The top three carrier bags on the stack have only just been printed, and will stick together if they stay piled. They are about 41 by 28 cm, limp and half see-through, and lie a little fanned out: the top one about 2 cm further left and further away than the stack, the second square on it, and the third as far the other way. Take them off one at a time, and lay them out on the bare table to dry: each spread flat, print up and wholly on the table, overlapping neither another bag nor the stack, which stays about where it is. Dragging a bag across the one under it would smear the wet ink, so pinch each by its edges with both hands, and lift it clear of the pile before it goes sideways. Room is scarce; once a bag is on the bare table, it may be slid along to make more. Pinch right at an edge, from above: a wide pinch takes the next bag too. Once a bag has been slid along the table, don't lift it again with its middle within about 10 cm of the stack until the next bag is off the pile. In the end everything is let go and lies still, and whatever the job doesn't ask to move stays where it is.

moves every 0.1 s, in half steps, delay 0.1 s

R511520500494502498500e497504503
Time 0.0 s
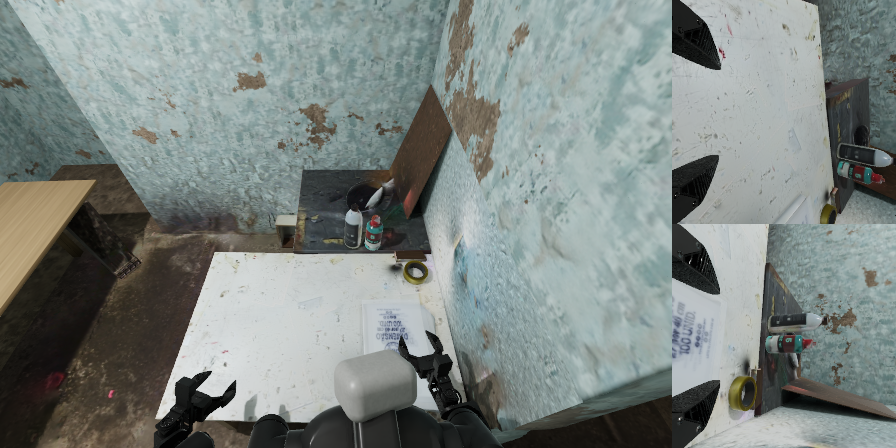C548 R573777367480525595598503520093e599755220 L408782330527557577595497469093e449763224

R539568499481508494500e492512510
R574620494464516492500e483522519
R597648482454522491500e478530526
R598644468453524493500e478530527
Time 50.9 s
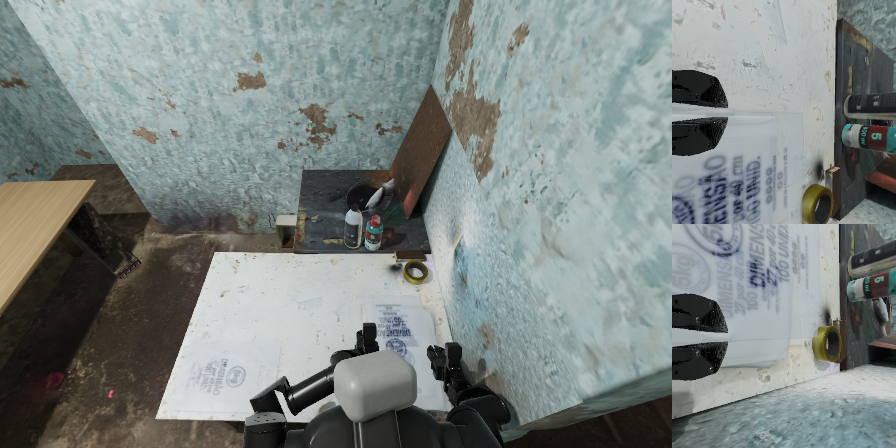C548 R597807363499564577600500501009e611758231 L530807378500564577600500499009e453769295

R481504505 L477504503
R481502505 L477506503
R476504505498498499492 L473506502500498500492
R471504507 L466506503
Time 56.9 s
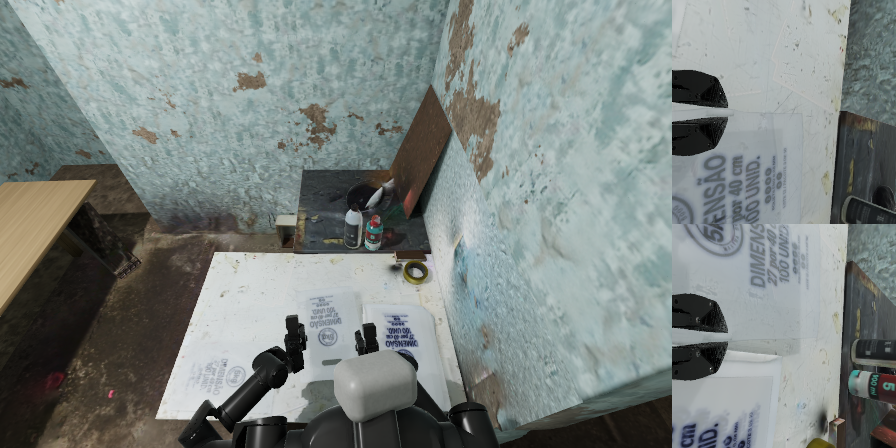C548 R528819383489564576599500514009e594775275 L459818390490564576599500513009e414756276

R482512501 L480512500
R482512501 L480516500
R481518503e503498519 L478520501500498500492
R475520503500496500492e505496524 L474524500
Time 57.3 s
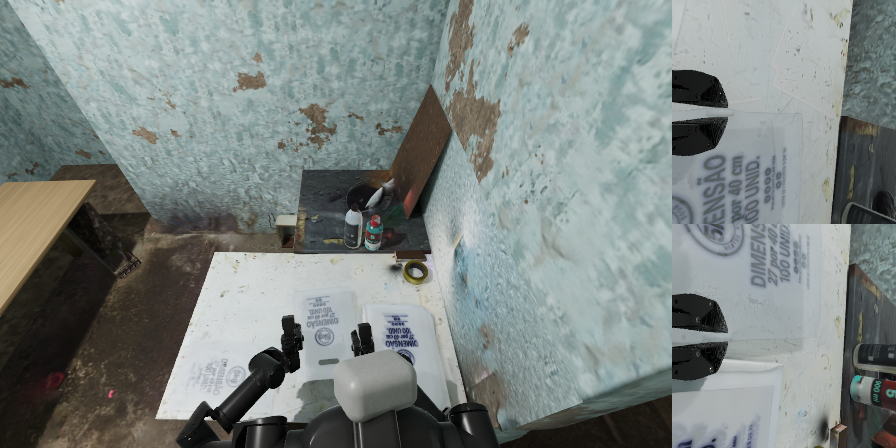C548 R524821384489564576599501513009e593775278 L455821390490564576599500514009e413755275

R479522504 L476524501
R485516500 L483518499
R486514498 L483516499
R485516500 L484518502
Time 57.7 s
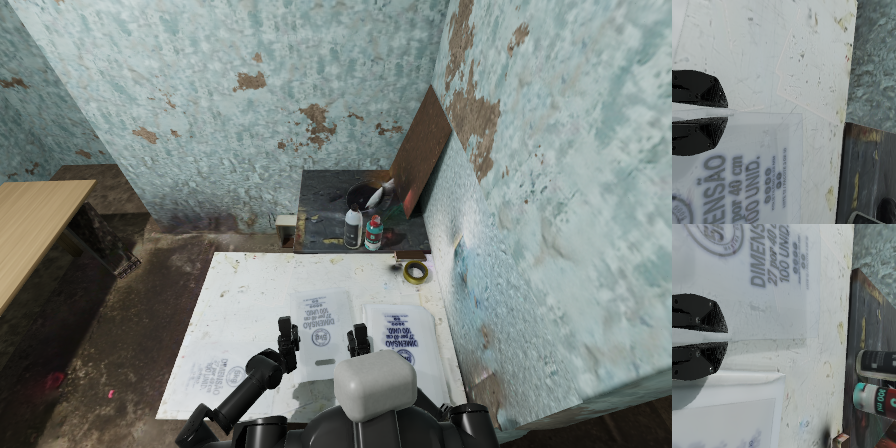C548 R521824385489564576599500515009e592775281 L452824391490564576599499514009e413755274

R483520499e504496521 L483520499499498502492
R485518500e510494524 L486520498
R491518501 L490518498
R490516498 L490518498
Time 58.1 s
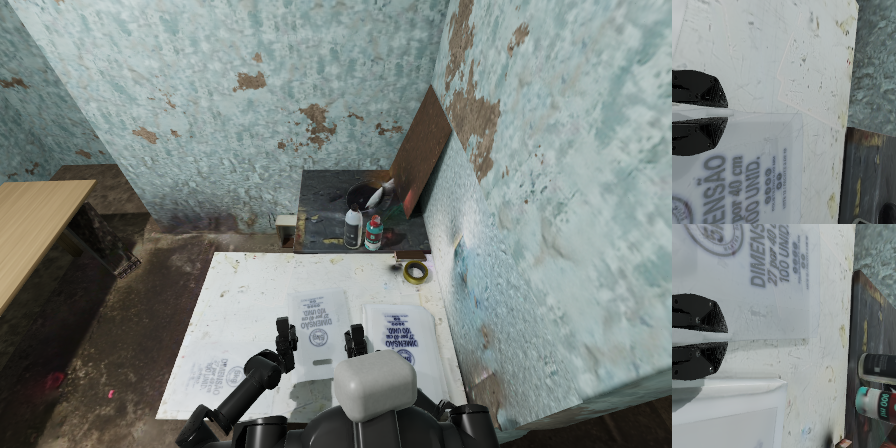C548 R518827386488564576599500515009e592774283 L449826391489564576599500515009e413755274

R493514497 L492516499
R494514498 L494516498
R496514498e511496515 L498514499
R494514498e512494518 L499514497
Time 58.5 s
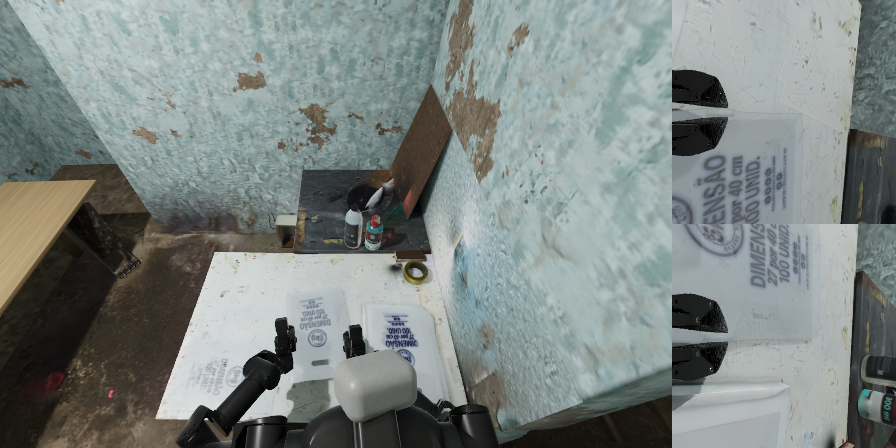C548 R516829386488564576599501515009e591774285 L448829392488564576599500515009e414756274

R496514498 L501514498
R497512497 L501514498
R497512497 L501514498
R495510496 L501512498
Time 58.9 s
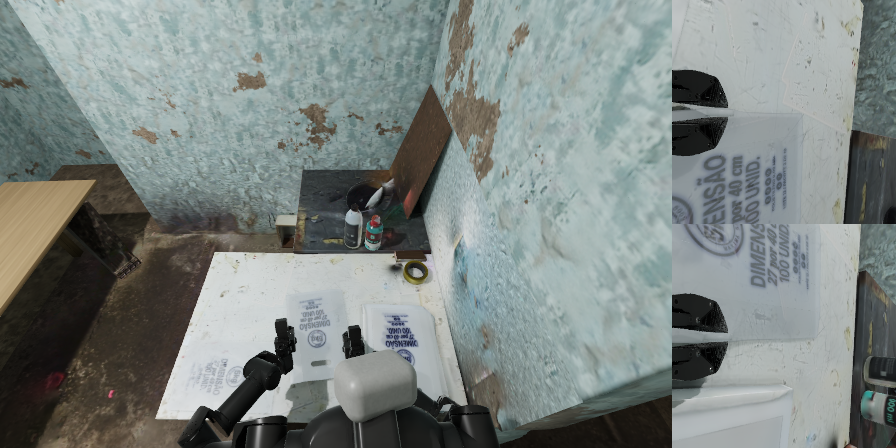C548 R516831386489564576599500515009e592774287 L447830392488564576599500515009e414756274

R495512496e508496512 L501512498
R494512498e509494515 L501512498
R496512498 L503512497
R497512497 L503512497
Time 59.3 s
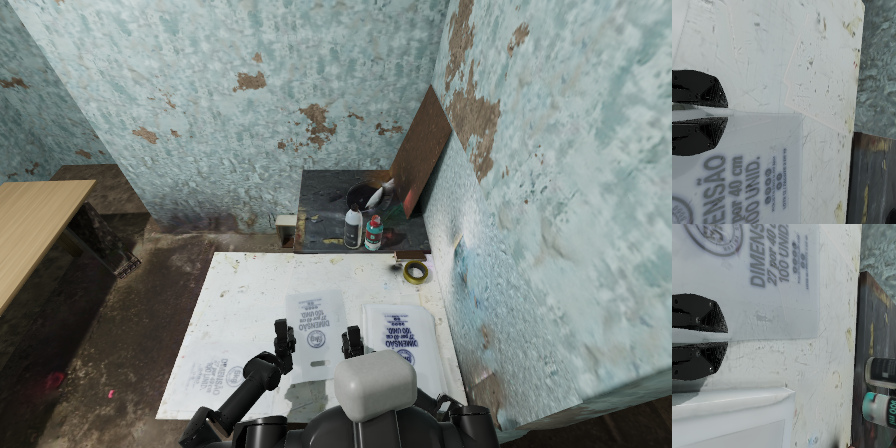C548 R516832387489564576599500515009e592773288 L447832392488564576599501515009e415757274

R495512496 L503512497
R495512496 L503512497
R495510496e508496512 L503512497
R495506496e508496512 L503510497
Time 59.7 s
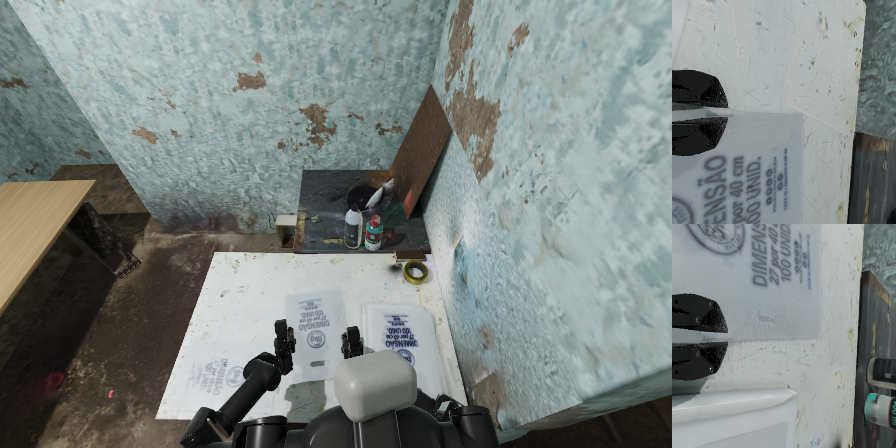C548 R515834386489564576599500515009e591773289 L446833392488564576599501515009e415757274

R497504497 L505506498
R500504496 L505504498
R500504496 L505504498
R500504496 L505504498
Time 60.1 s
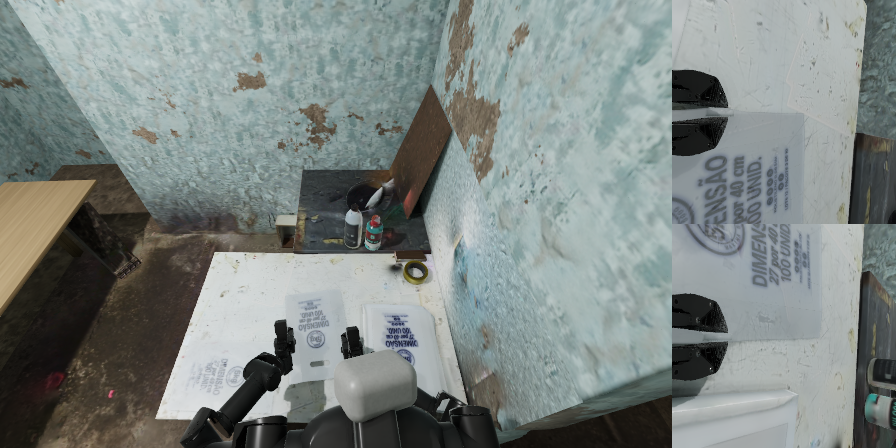C548 R515834386489564576599500515009e592773290 L446834392488564576599501515009e415757274

R497502497 L503502499
L503502499
hold
hold
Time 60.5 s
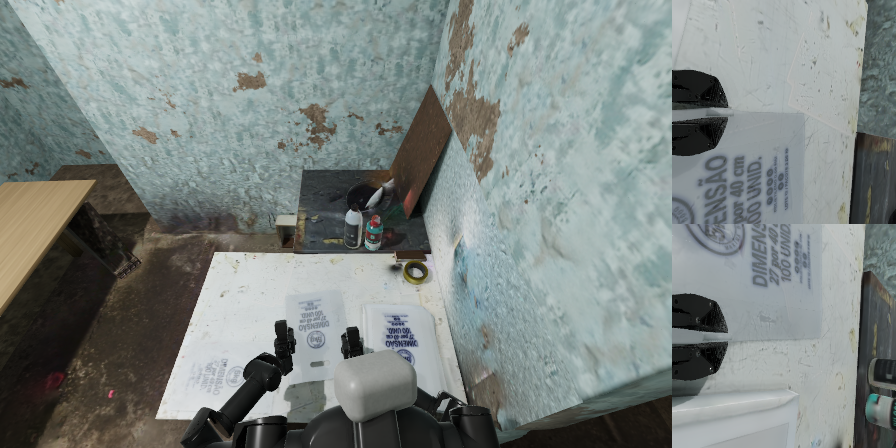C548 R515834386489564576599500515009e592773290 L447834392488564576599501515009e415757274

hold
hold
hold
hold
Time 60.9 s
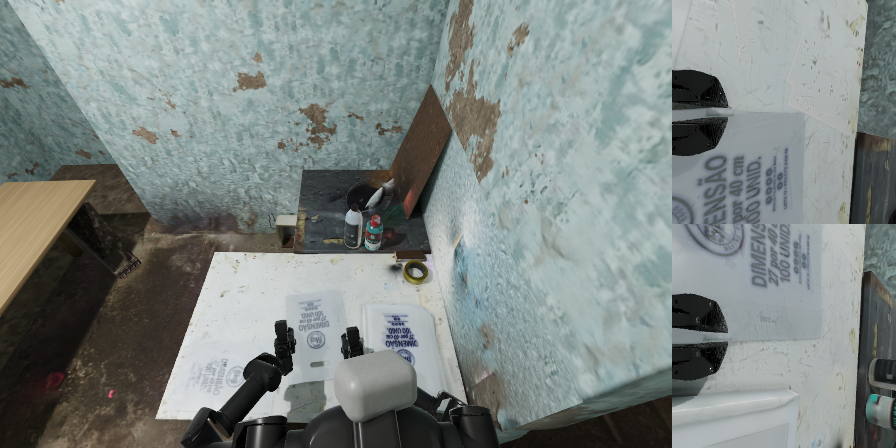C548 R515834386489564576599500515009e592773290 L447834392488564576599501515009e415757274

hold
R500500500500498500517
R500500500500498500517
R500500500500500500514
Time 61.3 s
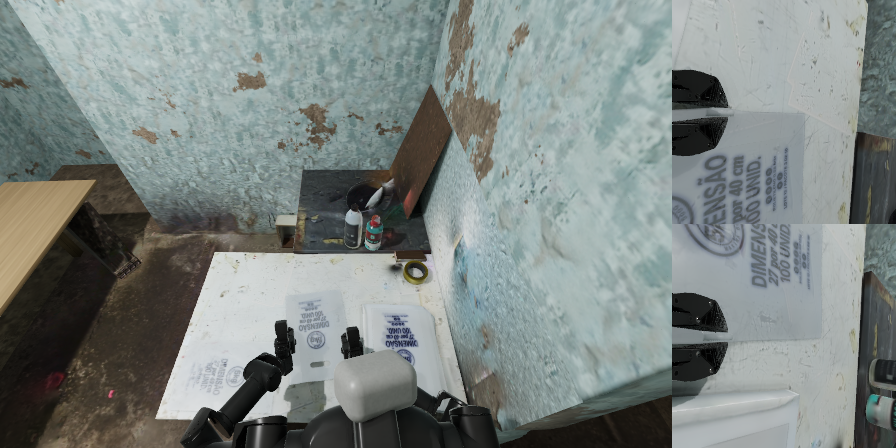C548 R515834386489564576599500515019e592773290 L447834392488564576599501515009e415757274

R498500499500500500506
hold
hold
hold
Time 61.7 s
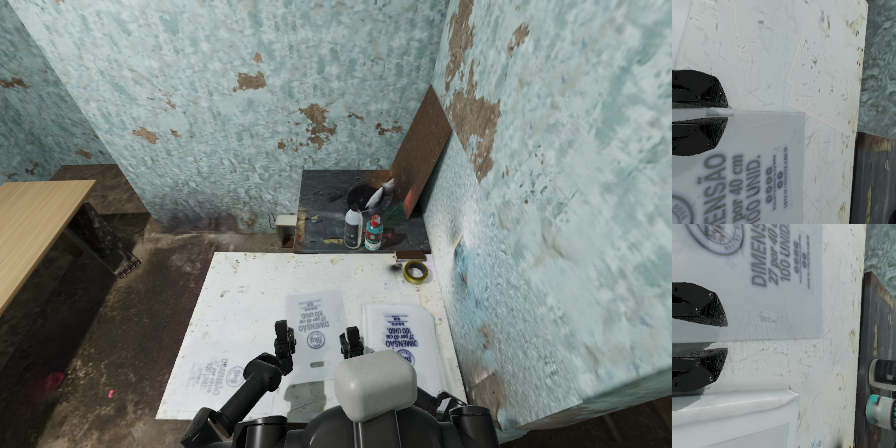C548 R515834386488564576599500515024e592773290 L447834392488564576599501515009e415757274

hold
R500488500
R500476500
R499468502
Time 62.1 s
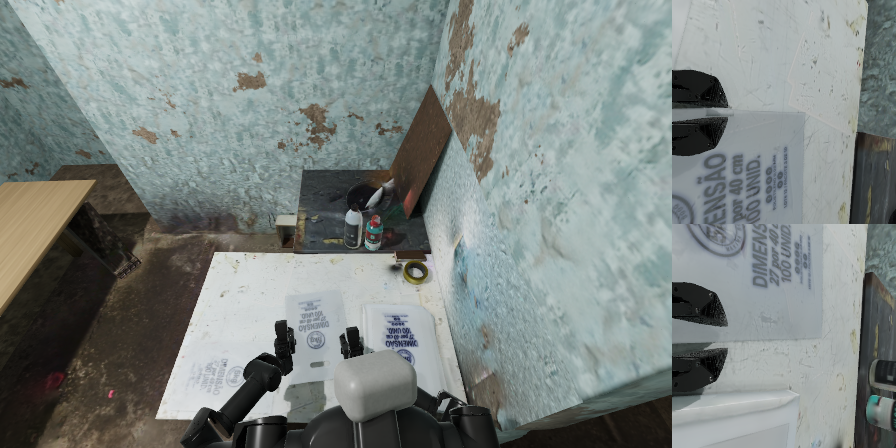C548 R515832386488565575599499516024e593773290 L447834392488564576599501515009e415757274

R502468505
R503468503
R503466503
R501466503
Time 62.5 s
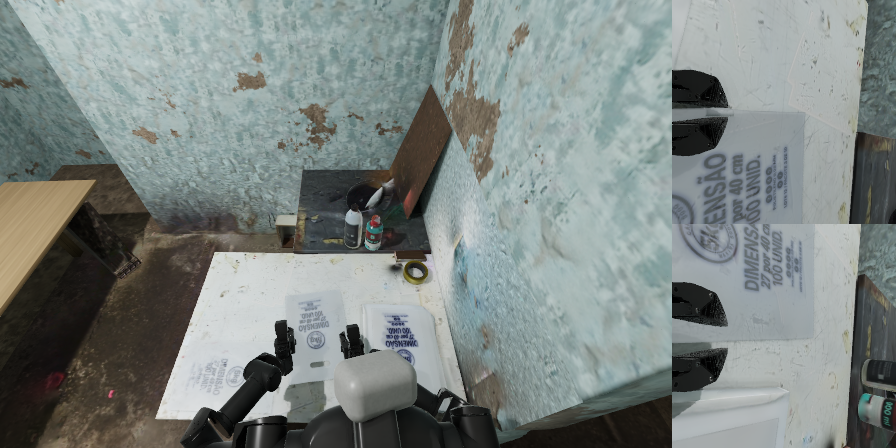C548 R515826386488565575599499516024e594772291 L447834392488564576599501515009e416757274

R500472504e511492515
R500476504e513492516 L494500510500492500492
R501474503 L485500520500486500492
R499472502 L484496528501484498492
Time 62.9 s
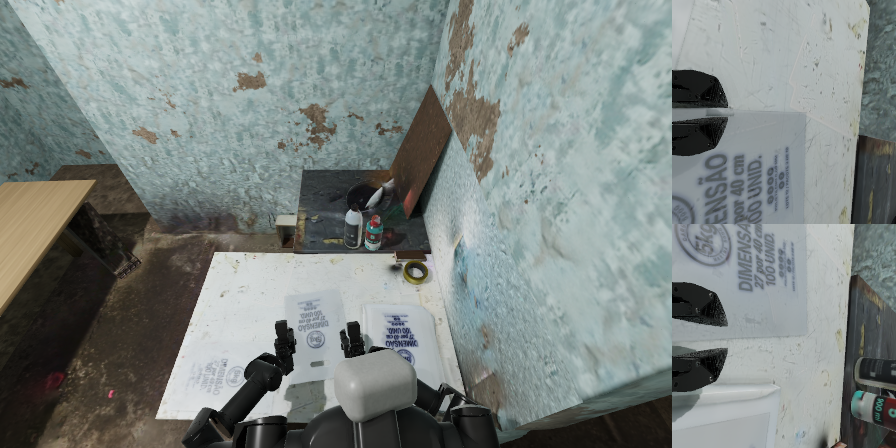C548 R515821386488565575599499516024e595771293 L446835392485565575598501519009e417758275

R501474503 L481494531501484498492
R503480503 L486494522500490500492
R501480503 L484494522502488501492
R501476503 L481496525502484501492
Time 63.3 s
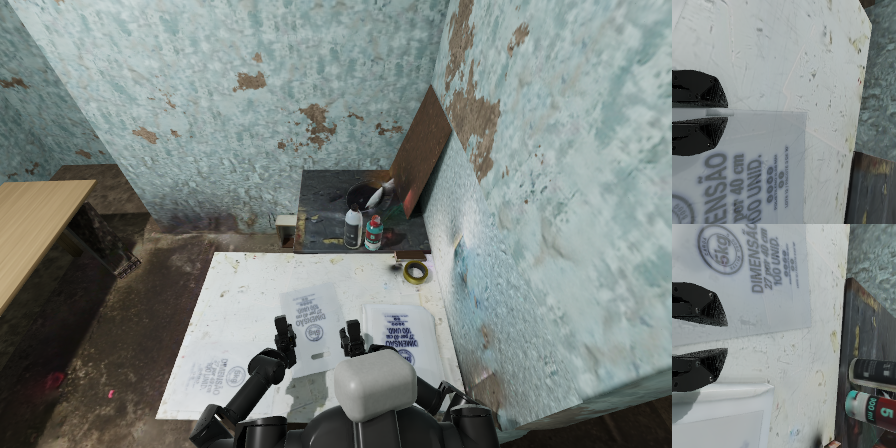C548 R515818386488565575599499516024e596771294 L443835397478565573596501528009e421761279

R500470504 L480496526500484500492
R501470503 L479494528500484500492
R501470503 L476494527503482499492
R501470503 L475496522501482498492
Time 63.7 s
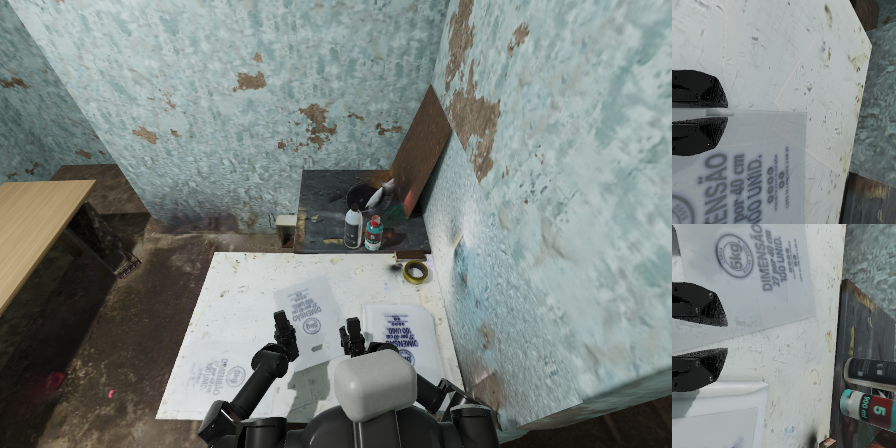C548 R515812386488565575599499516024e596770295 L439835401470565570592500539009e425763282

R502468505e509492515 L472496521500482500492
R500472504e509492515 L476492520502484501492
R500472504 L478494517500484500492
R500470500 L472496514500482500492
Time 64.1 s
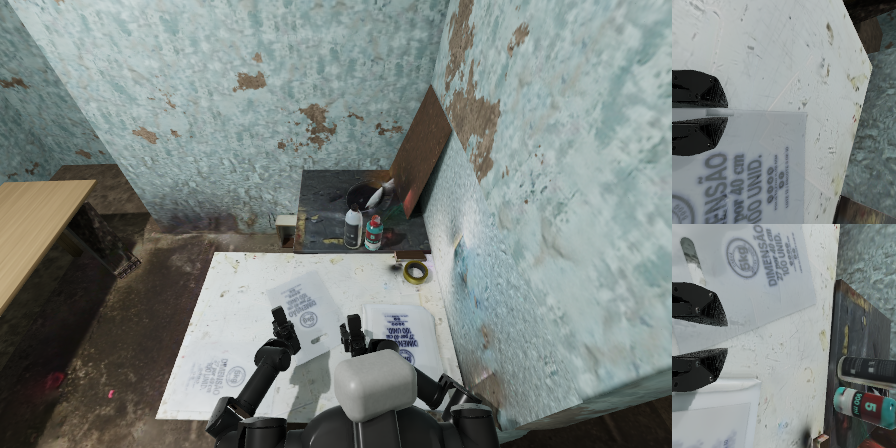C548 R515807386488565575599499516024e597769298 L434835404462565566587501550009e429764286

R501468503 L470494515503480499492
R500472504 L476496511501484498492
R501472503 L475496509500486500492
R499470502 L469494511500482500492
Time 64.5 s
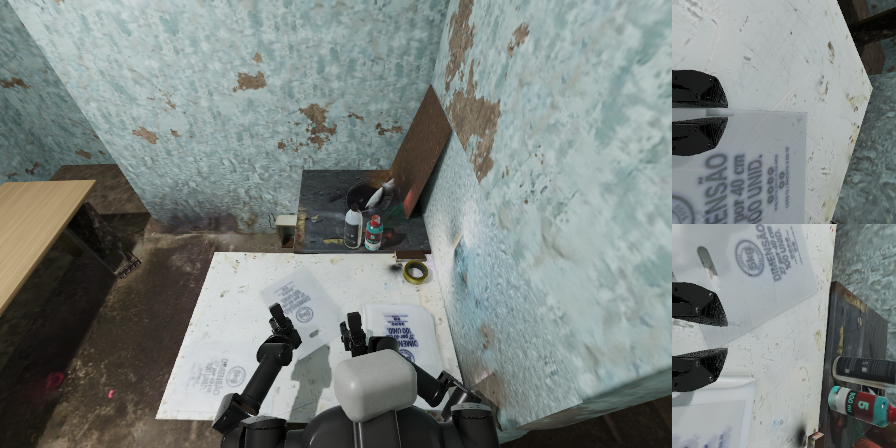C548 R515802386489565575599499516024e597769299 L429835405455565561580500559009e433765289

R498466504 L469496511500480500492
R498472504 L476494511502484501492
R501484503 L474496506502486501492
R501494503 L469496502500484500492
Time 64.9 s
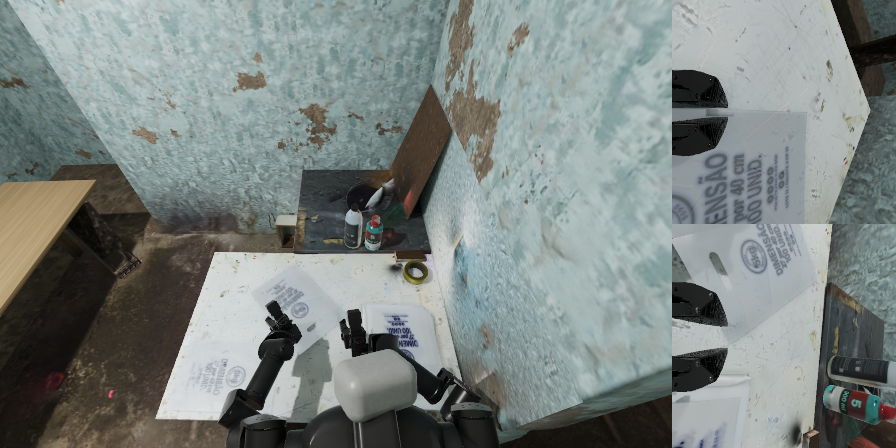C548 R515797386488564576599500516024e596768300 L424835407448565555573500568009e436765292

L466494503500482500492
L470494505501484498492
L471496501501484498492
L468496498502484501492
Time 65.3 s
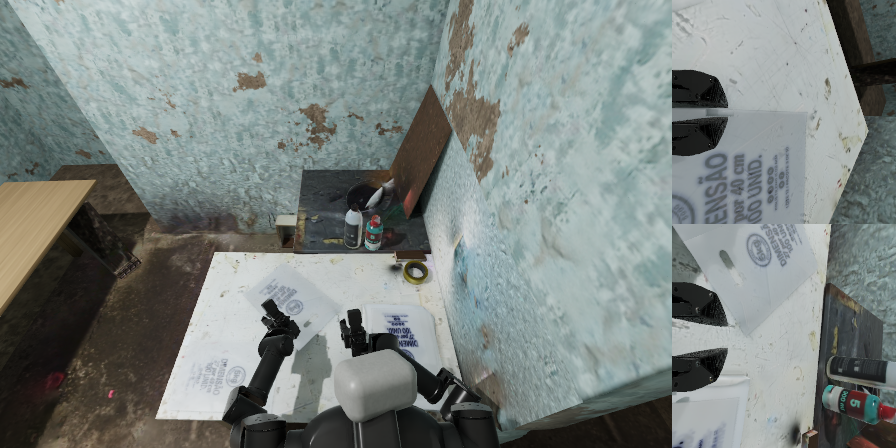C548 R515797386488564576599500516024e596768300 L418835406442565549565501576009e438765295

L470496498500484500492
L468496498500484500492
L478494501502488501492
L477496497500488500492
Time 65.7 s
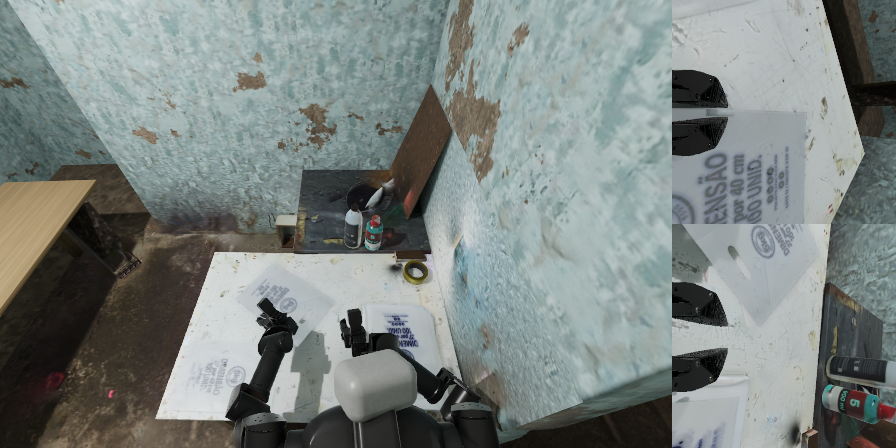C548 R515797386488564576599500516024e596768300 L412835405437564543557501582009e440765297

L473498497501486498492
L467494497501484498492
L469496496500484500492
L478496500500488500492
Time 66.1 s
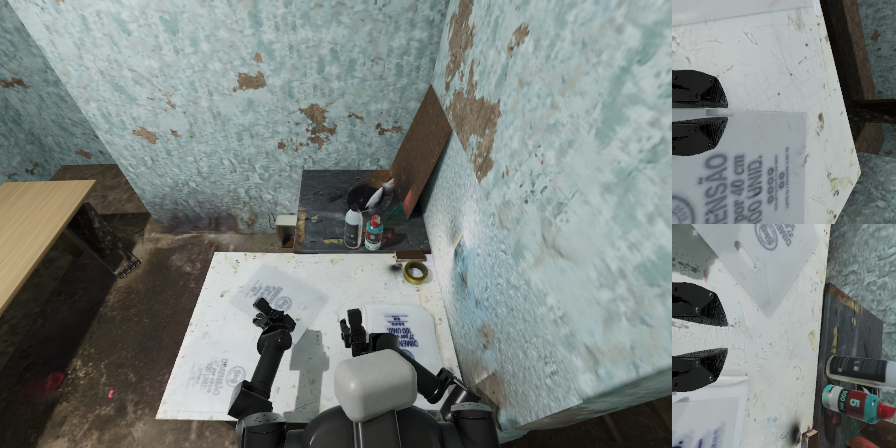C548 R515797386488564576599500516024e596768300 L407835404433565536548501588009e442764300

L480496496500490500492
L473496493500488500492
L469496491500484500492
L469496491502484501492
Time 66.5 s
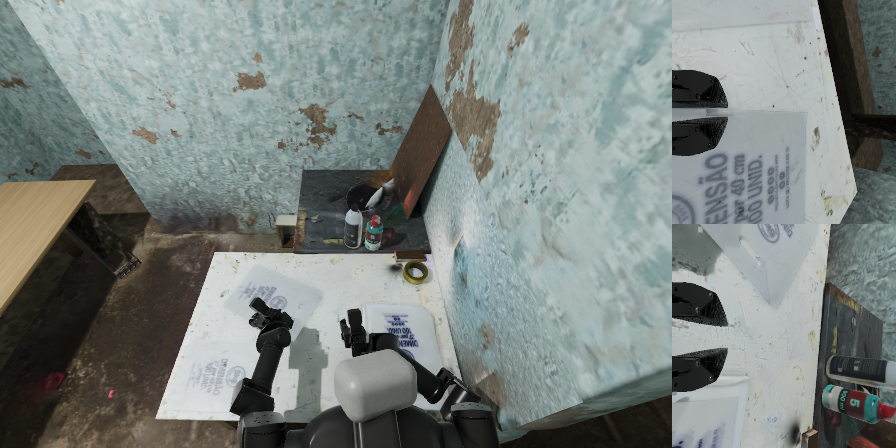C548 R515797386488564576599500516024e596768300 L402835402430565530541501591009e443763302

L477496493503488499492
L477498488501488498492
L475496487500486500492
L473496487500486500492
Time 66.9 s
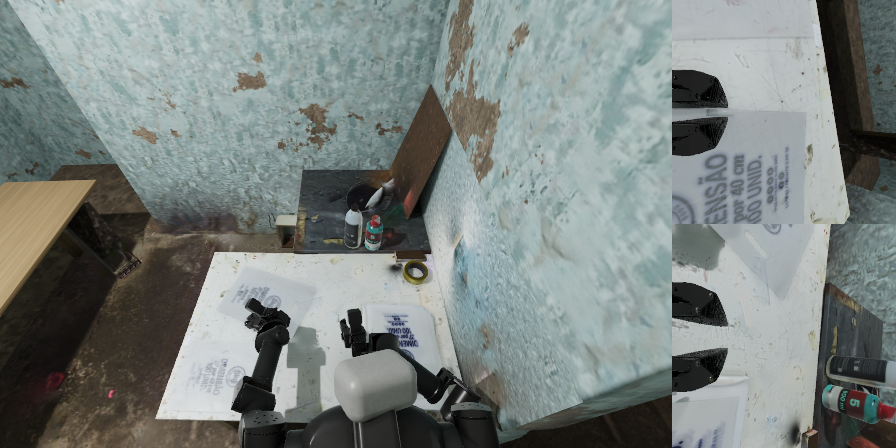C548 R515797386488564576599500516024e596768300 L397835400428565524532500595009e444762303

L473496487500488500492
L471496486500486500492
L482496492500490500492
L484496491501492498492
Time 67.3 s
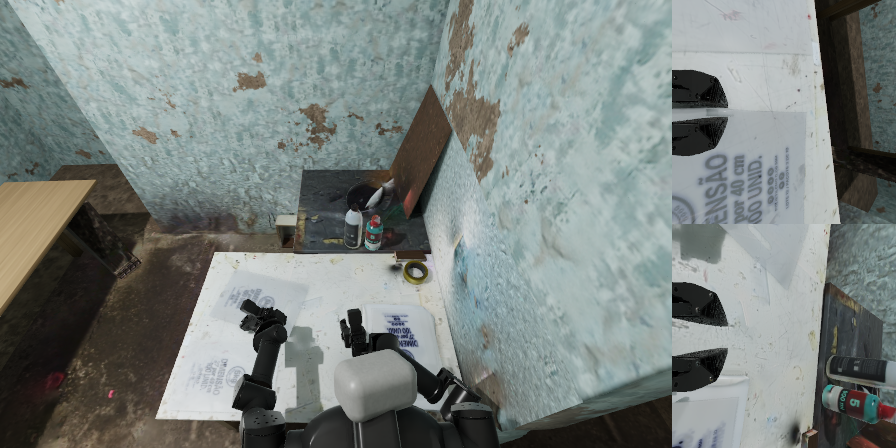C548 R515797386488564576599500516024e596768300 L393835397426565518525501597009e444762305

L479498487501490498492
L474498485500488500492
L475498483500488500492
L479496487502490501492
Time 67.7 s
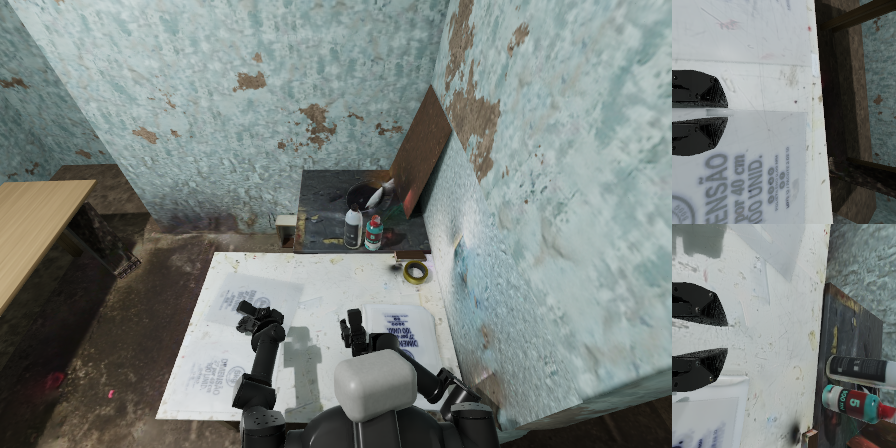C548 R515797386488564576599500516024e596768300 L389835394425565513518501598009e444761306

L483496489500490500492
L486498492500492500492
L487496495501492498492
L486496492501494498492
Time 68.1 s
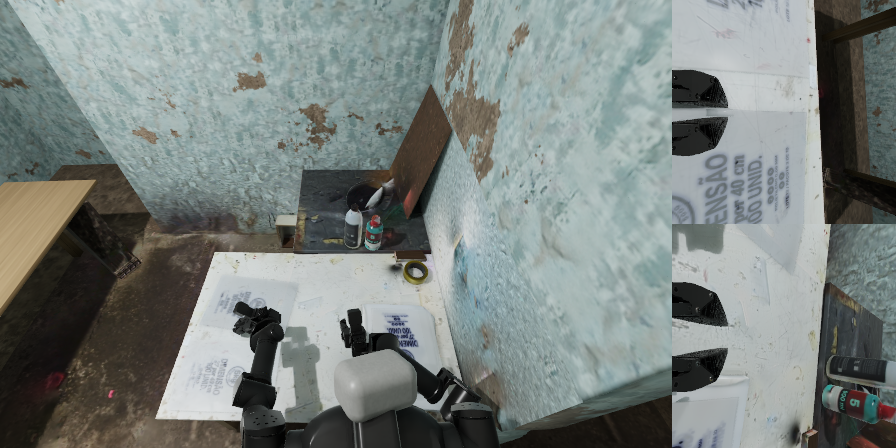C548 R515797386488564576599500516024e596768300 L386835391424565509513501599009e444760307

L487496495500494500492
L485496494502494501492
L488496493500494500492
L491496496500494500492
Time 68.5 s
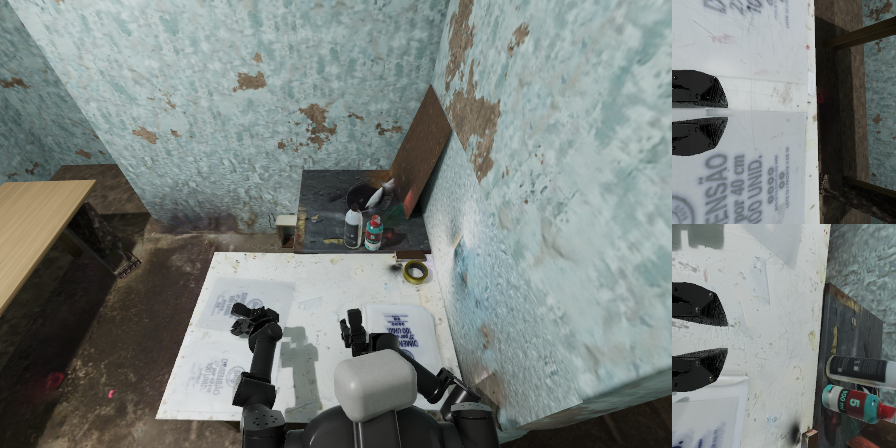C548 R515797386488564576599500516024e596768300 L384835390424565507509501600009e444760308

L489498495
L493496497501496498492e492494503
L491496496
L487492499501496503492
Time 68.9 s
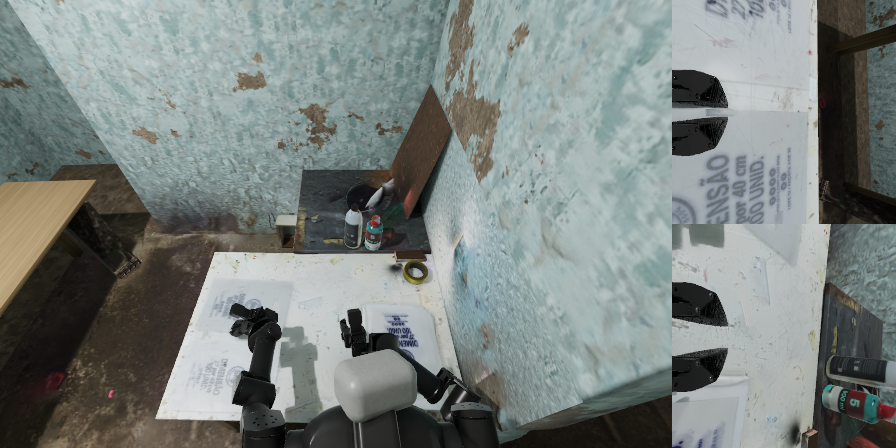C548 R515797386488564576599500516024e596768300 L383835389424565504507501600009e444759308

L490494498
L493498497500496500492
L493498497
L493498497500496500492
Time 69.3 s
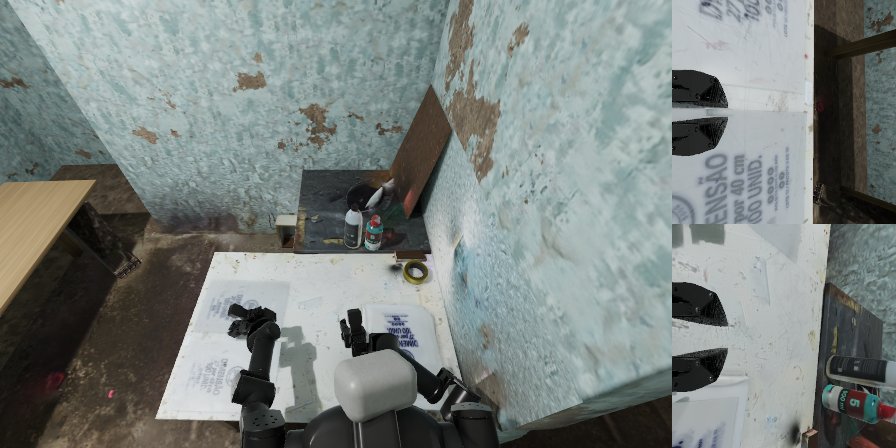C548 R515797386488564576599500516024e596768300 L381835388424565503504501600009e443758309

L493496497
L493496497501496498492
L494496500
L492498499
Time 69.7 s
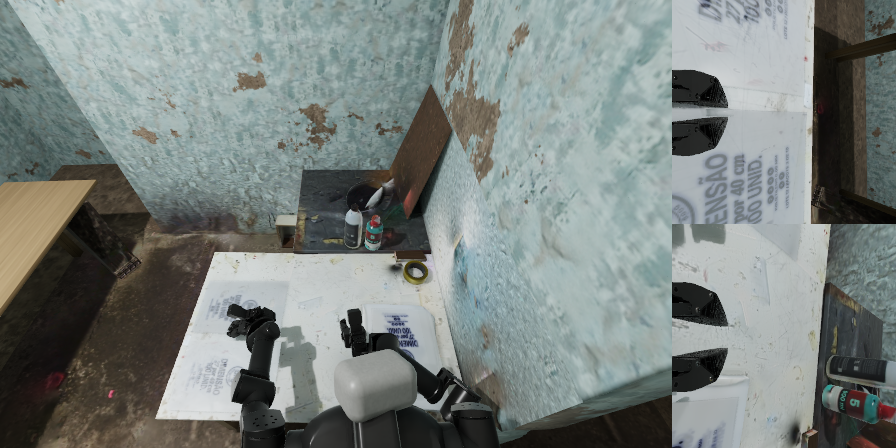C548 R515797386488564576599500516024e596768300 L380835387424565501502501600009e443758309

L494496500
L496496500
L497496501
L496498500
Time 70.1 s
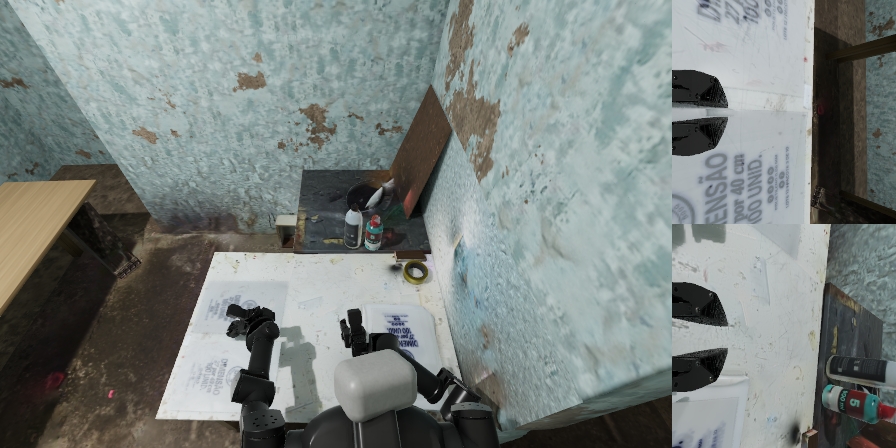C548 R515797386488564576599500516024e596768300 L380835387424565501502501600009e443758310

hold
hold
hold
hold
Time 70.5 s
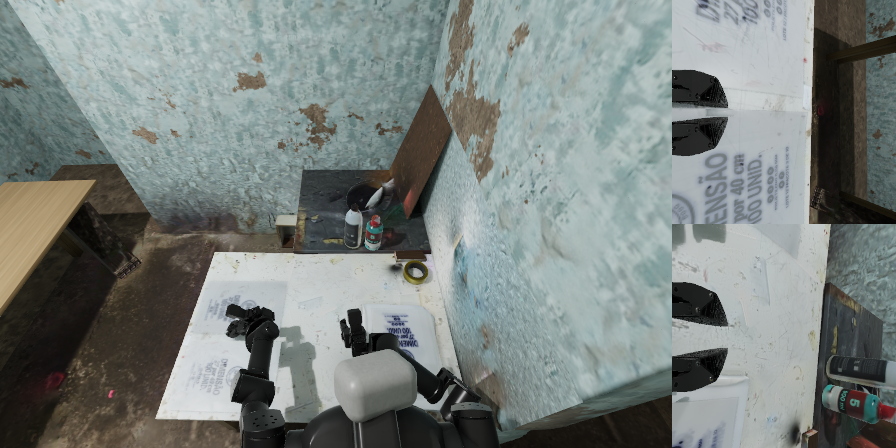C548 R515797386488564576599500516024e596768300 L380835387424565501502501600009e443758309

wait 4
L500498500500500500517
L500496500500500500517
L511462500500502500514
L520432498499506502507
L544430503504518502500
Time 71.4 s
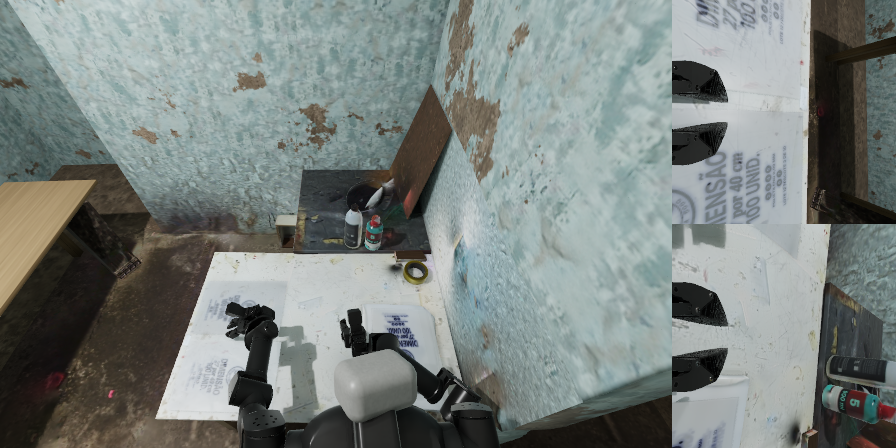C548 R515797386488564576599500516024e596768300 L381827387424565501503501600023e439760305

L569446501502526501500
L582454495500530500500
L584454496500530500500
L581452497499528502500e518532447
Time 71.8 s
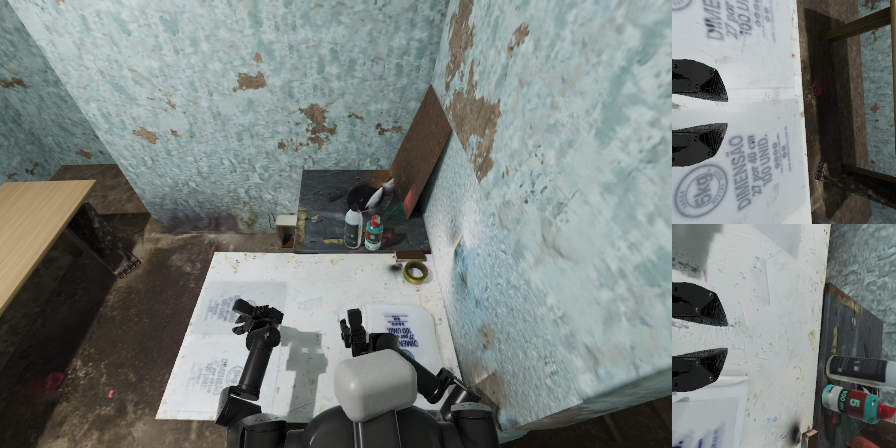C548 R515797386488564576599500516024e596768300 L396816387426565516521500598024e435765293

L583452498500528500500e554544449
L586456493502524496500
L579452492502524496500
L583452494501526498500
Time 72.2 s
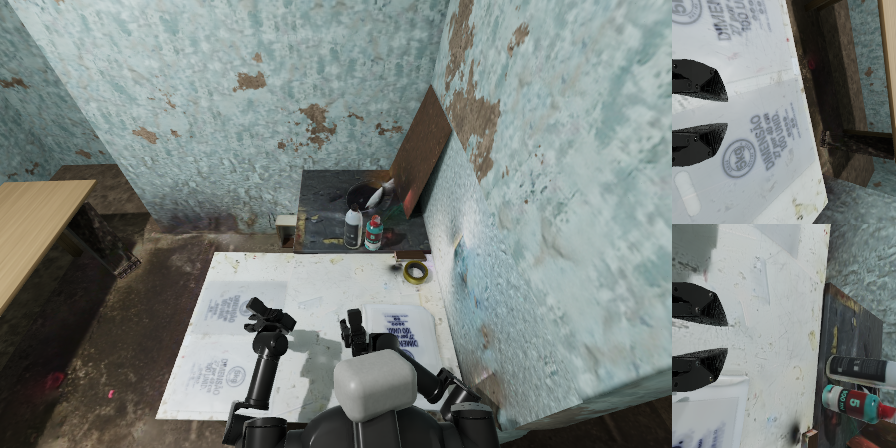C548 R515797386488564576599500516024e596768300 L412806387430565531541501591024e442771284

L581450493501526498500
L550474495501514498500
L514492497
L500502496
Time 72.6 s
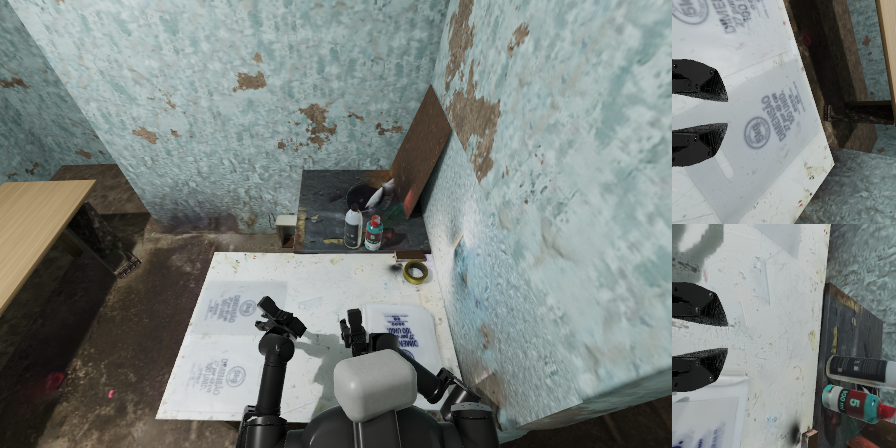C548 R515797386488564576599500516024e596768300 L422799387434565539551501586024e449774281

L502502496
L502502496
L502502496
hold
hold
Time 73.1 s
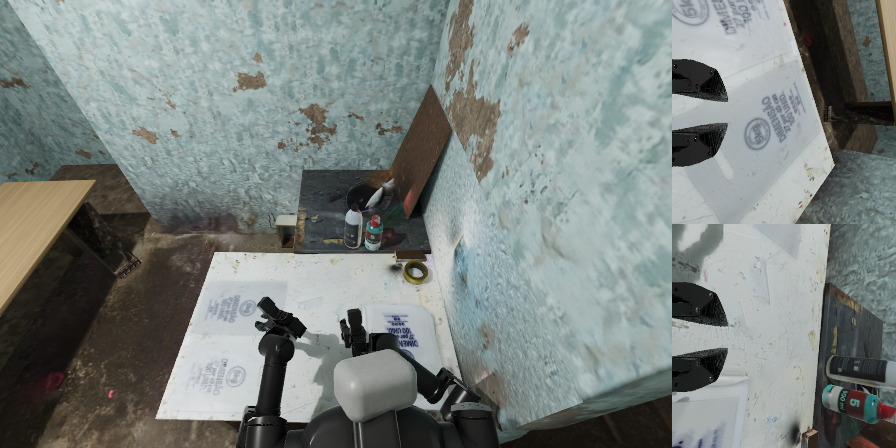C548 R515797387488564576599500515024e596769299 L423800386434565539551501586024e449774281

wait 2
R498500499499500502500e502502496
R498500499499500508500e501508483
R496502498499502517500e499514465
R503508499499506523500e496522446
R513512501497510527500e495524430
R529514503498512530500e494524415
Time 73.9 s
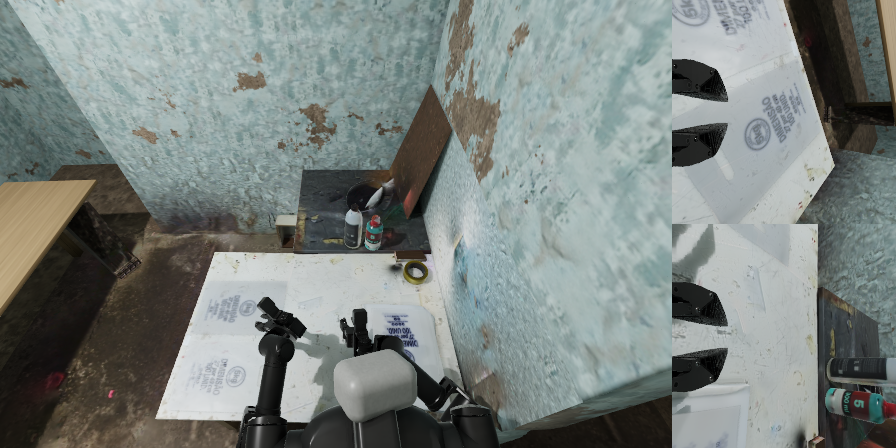C548 R515797387481562576598515513024e596772290 L423800386434565539551501586024e449774281

R550518504500514530500e494522400
R578528500502518527500e496516386
R607536493504522521500e496508375
R631546481505522515500e495496368
